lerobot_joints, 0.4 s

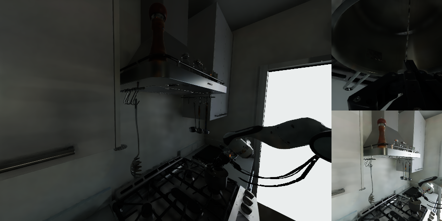R joints -29 5 16 -122 53 130 -107, 608 -26 155, 35 56 -75, -85 53 0, 2. Camera 94 637 677, 89 -45 -9, -45 -89 2
{"j1.pos": -29.5, "j2.pos": 5.5, "j3.pos": 15.6, "j4.pos": -122.3, "j5.pos": 52.7, "j6.pos": 129.6, "j7.pos": -106.9, "grip.pos": 3}

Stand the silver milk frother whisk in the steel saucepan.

{"j1.pos": -29.0, "j2.pos": 8.2, "j3.pos": 15.8, "j4.pos": -121.7, "j5.pos": 53.9, "j6.pos": 131.3, "j7.pos": -108.9, "grip.pos": 0}
